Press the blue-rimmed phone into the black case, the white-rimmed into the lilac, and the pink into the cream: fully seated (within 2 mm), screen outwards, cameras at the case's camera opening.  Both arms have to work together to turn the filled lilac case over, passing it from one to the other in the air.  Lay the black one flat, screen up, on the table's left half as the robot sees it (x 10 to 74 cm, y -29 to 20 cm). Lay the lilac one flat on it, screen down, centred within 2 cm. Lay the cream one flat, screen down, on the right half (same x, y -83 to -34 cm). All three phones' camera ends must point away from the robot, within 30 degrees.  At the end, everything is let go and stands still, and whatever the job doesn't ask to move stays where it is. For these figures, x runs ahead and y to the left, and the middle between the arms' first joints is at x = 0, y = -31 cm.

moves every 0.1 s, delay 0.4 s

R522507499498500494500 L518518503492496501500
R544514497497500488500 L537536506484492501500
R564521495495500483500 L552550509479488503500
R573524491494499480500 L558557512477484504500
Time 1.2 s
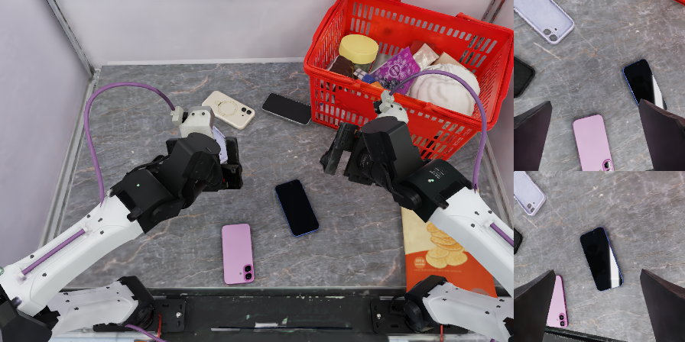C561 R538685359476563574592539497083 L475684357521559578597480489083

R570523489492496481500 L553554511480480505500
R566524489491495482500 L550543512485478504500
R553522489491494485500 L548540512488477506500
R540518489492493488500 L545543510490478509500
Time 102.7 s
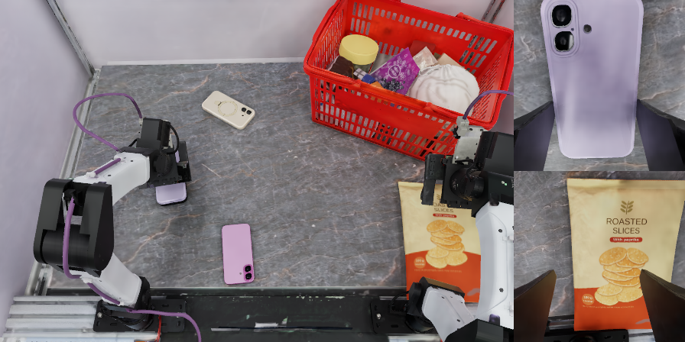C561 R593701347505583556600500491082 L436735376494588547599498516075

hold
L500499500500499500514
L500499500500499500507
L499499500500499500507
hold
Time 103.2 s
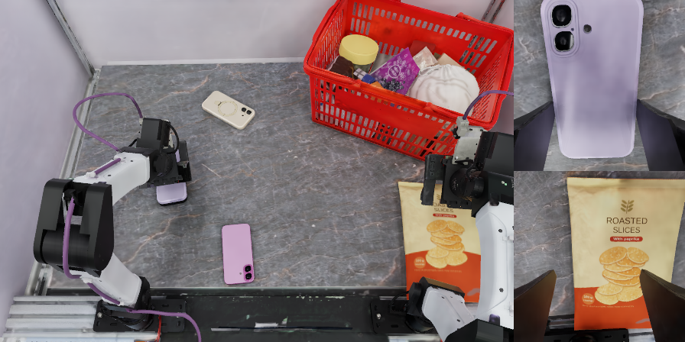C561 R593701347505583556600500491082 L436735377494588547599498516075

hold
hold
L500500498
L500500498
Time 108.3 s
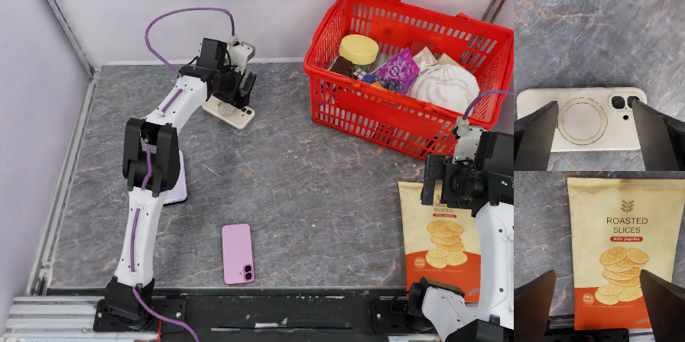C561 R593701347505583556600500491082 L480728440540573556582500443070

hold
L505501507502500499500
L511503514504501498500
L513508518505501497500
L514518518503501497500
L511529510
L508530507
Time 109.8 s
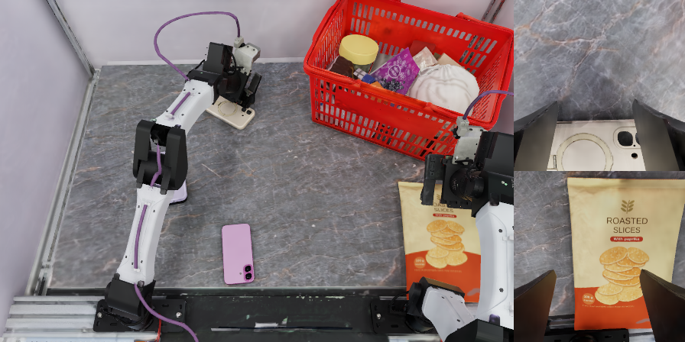C561 R593701347505583556600500491082 L484734447542569559581501441070

L483505462493523506500
L478507460493524506500
L474508458492524506500
L472510458492524506500
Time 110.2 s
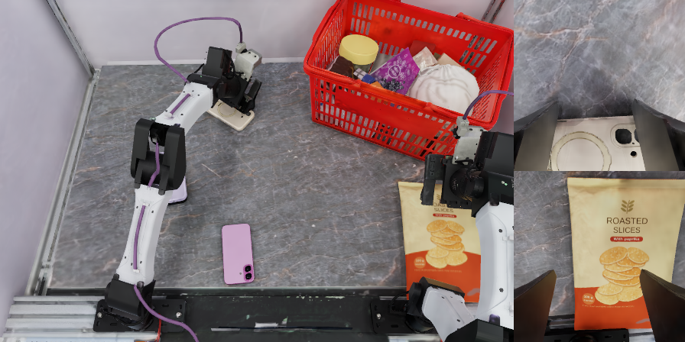C561 R593701347505583556600500491082 L484736442547570554573502432070

L471511459492523506500
L471513459491522506500
L472514461491519506500
L477510466491516504500
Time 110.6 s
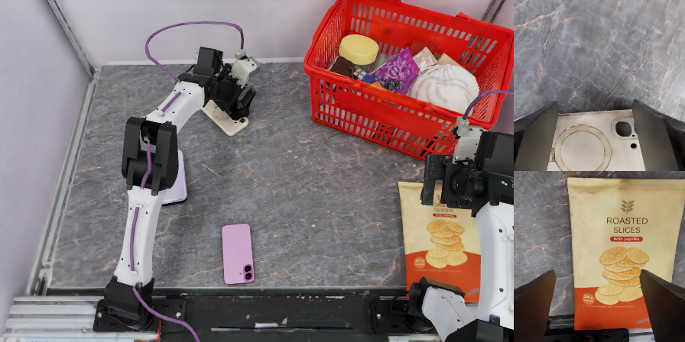C561 R593701347505583556600500491082 L480734436556571543557505418070

L482498471493511503500
L486488475495507502500
L488476478497503502500
L492464482500502501500
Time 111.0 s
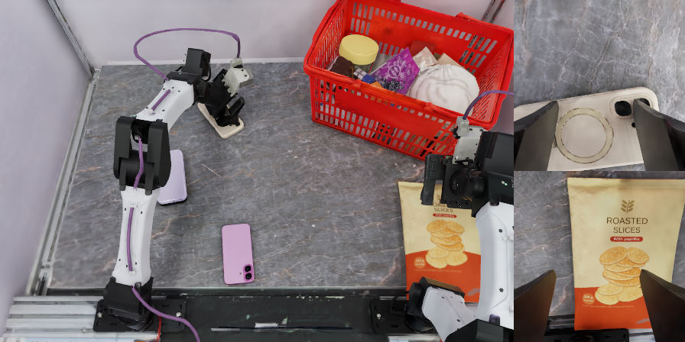C561 R593701347505583556600500491082 L476735431561573532540506409069

L492456485502501500500
L491453488504500499500
L483469489495484501500
L475486490484469504500
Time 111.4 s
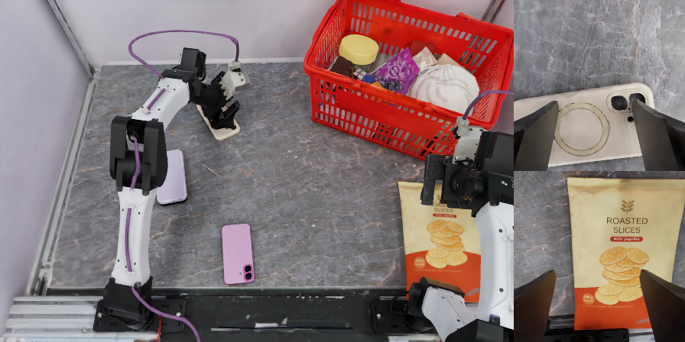C561 R593701347505583556600500491082 L474732427561574528535506407069

L468500492477454505505
L464507494473445506505
L463508495475440505512
L463510495477437505508
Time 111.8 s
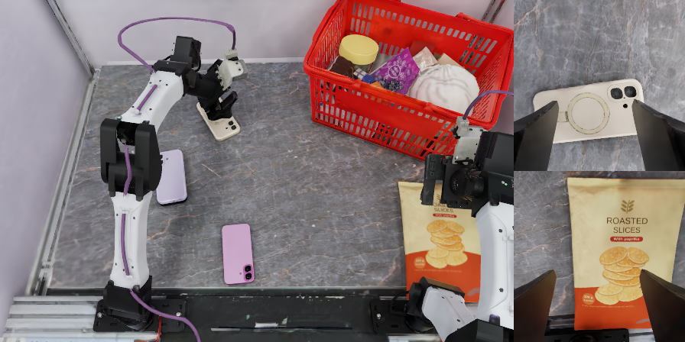C561 R593701347505583556600500491082 L473719427560572535541510409069

L463516493480435504506
L463522492482433504500
L462522492487432504500
L463519494492432504500
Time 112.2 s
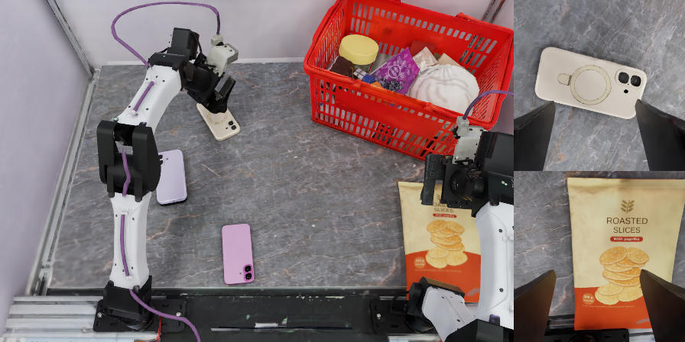C561 R593701347505583556600500491082 L464716429538581545578498438081

L468516494496441504500
L470514495499449504500
L481519494499465504500
L491526492498477504500
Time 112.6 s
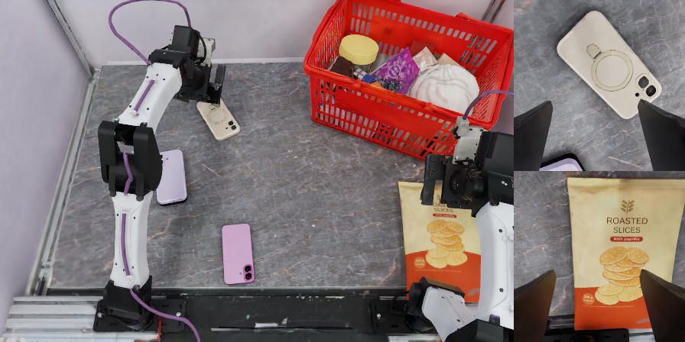C561 R593701347505583556600500491082 L456719428508587549600495492081

L498531490496486504500
L501533490496491504500
L500527493497493504500
L497525494497494504500
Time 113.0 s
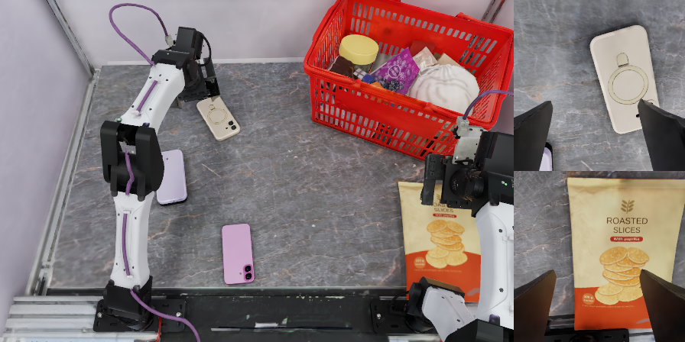C561 R593701347505583556600500491082 L452720428490586551596495528081

L494521494497495504500
L493519495497495504500
L491518494497495505500
L491517494497495505500
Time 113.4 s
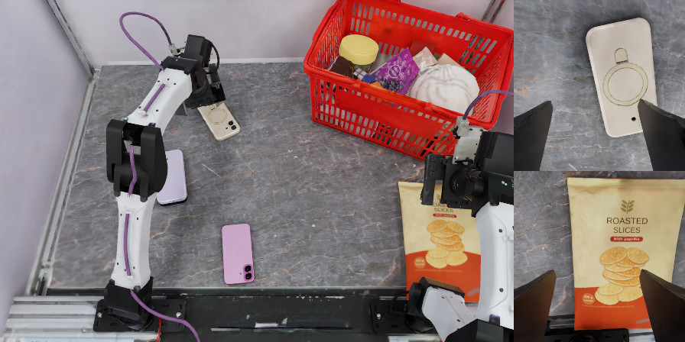C561 R593701347505583556600500491082 L455724427488586549595495531081

L490517494496495505500
L491516493496496505500
L492515494496496504500
L494511494497497503500
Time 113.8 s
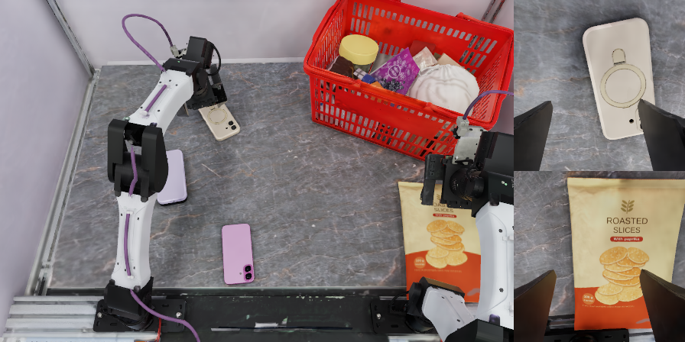C561 R593701347505583556600500491082 L455725427488586550595495531081

L496506495498498502500
L498502496
L500499498
L501497499
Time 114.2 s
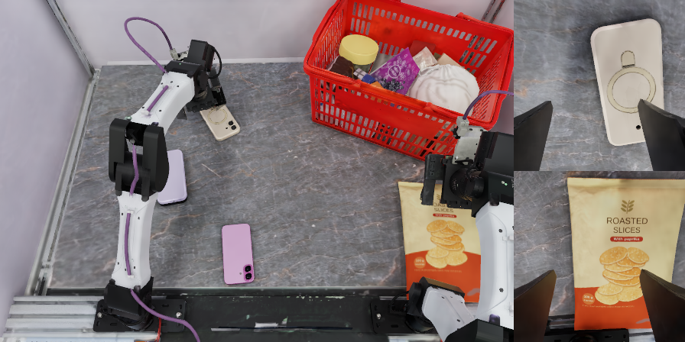C561 R593701347505583556600500491082 L453728426484586548594499535081

L501497499
L501497500
L501497501
L501497501
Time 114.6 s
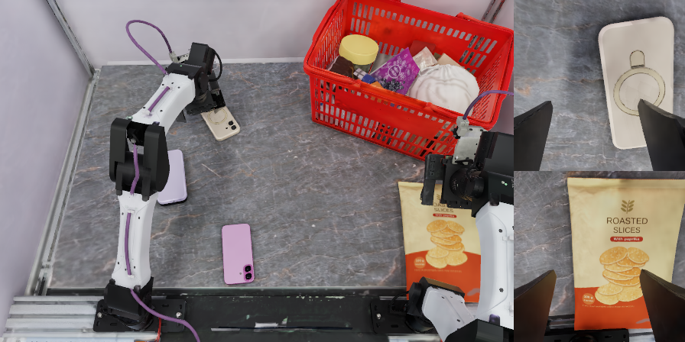C561 R593701347505583556600500491082 L453730425482587546593500536081

L501497502
L501497502
L501497502
L501497502
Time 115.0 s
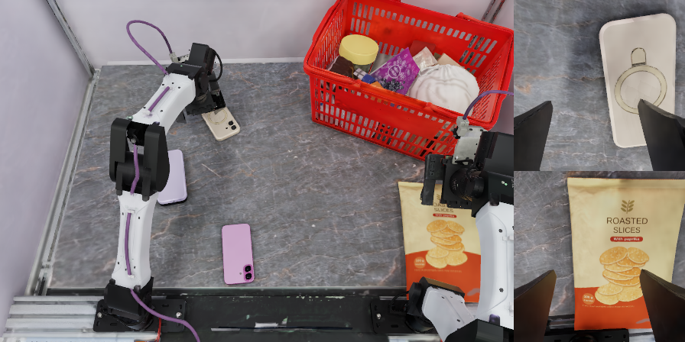C561 R593701347505583556600500491082 L453730425482587546593501536081

L501497502
L501497502
L501497501
L501498501
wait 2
L501488500
L500479500
L500477500
L500481498
L508494499501497501500
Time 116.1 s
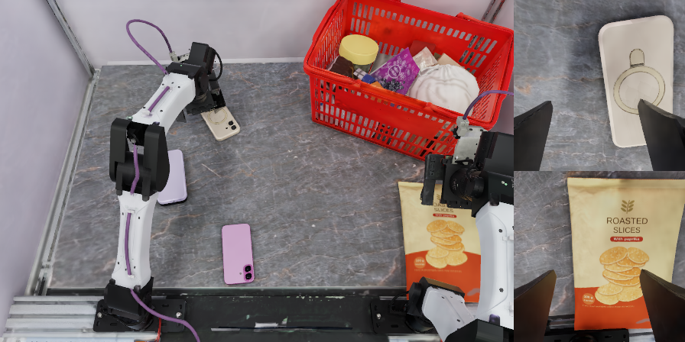C561 R593701347505583556600500491082 L453729425482587546593501536081

L517502503503494503500
L525505509507491504500
L529508513509488505500
L519518510506488505500
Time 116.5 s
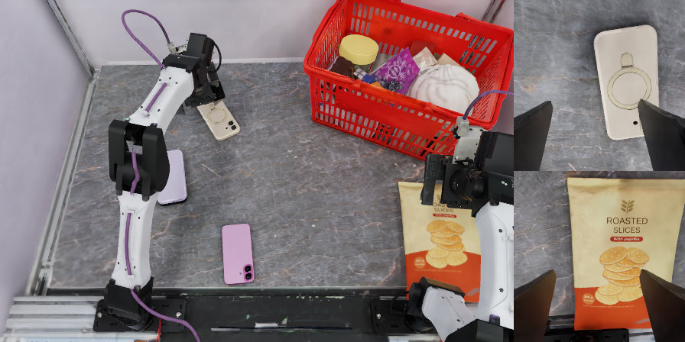C561 R593701347505583556600500491082 L453722427482586548593499536081

L508523509505489505500
L497524505503491504500
L490520505502492504500
L490516504502494503500
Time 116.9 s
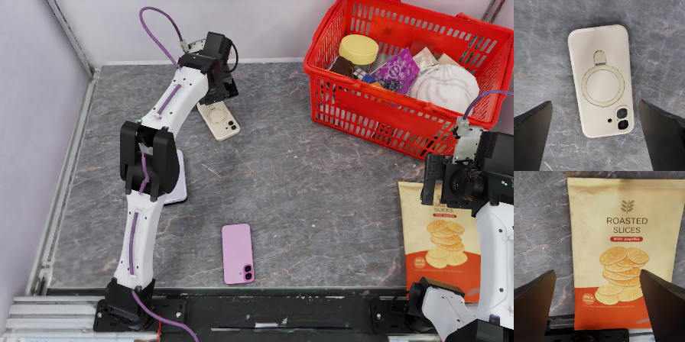C561 R593701347505583556600500491082 L465722430479581554592498540081

L492514503501496503500
L492514502501497503500
L492513501500497503500
L492512501500497503500
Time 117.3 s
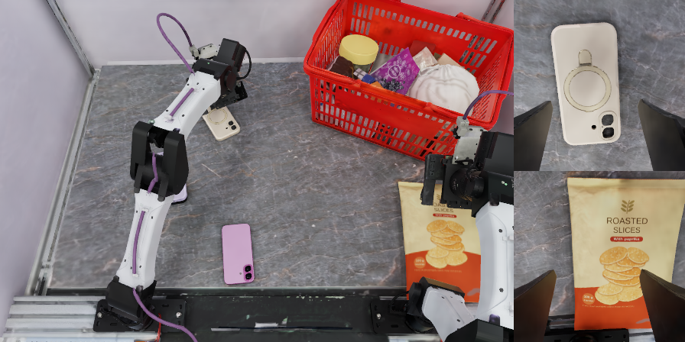C561 R593701347505583556600500491082 L466725430475580554590498544081

L493509501500497502500
L493509501500497502500
L494509500
L496508500
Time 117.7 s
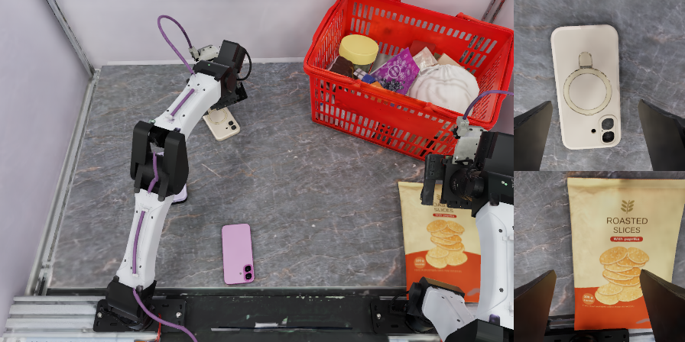C561 R593701347505583556600500491082 L466726430474580555589499545081

L497505500
L498501500
hold
L499498500
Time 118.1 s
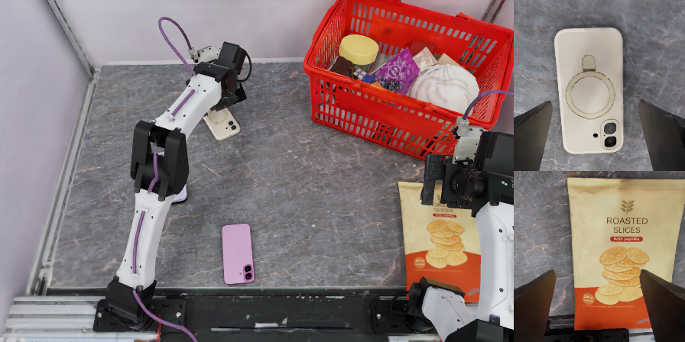C561 R593701347505583556600500491082 L465728430472579554589500546081

L499498500
hold
hold
hold
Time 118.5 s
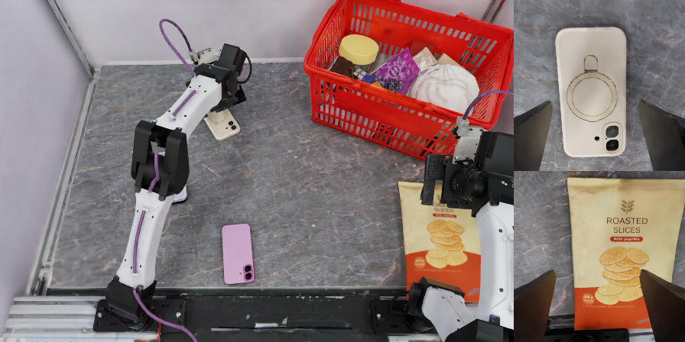C561 R593701347505583556600500491082 L464729431471579554588500547081

hold
hold
L501498500
L501498500
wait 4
L499501500
L498503501
L497505501
L497506501
L497507502
L498506502
L500504503
